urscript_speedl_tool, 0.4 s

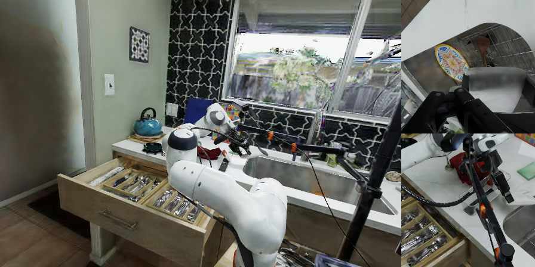R 304 403 1031, 65 72 -25, -39 59 71, 64. Camera 747, 3 28 96, 99 -11 0

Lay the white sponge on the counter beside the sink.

speedl(in_tool([0.127, -0.043, 0.090, -0.04, 0.13, 1.04]), a=5)
rq_move(185)
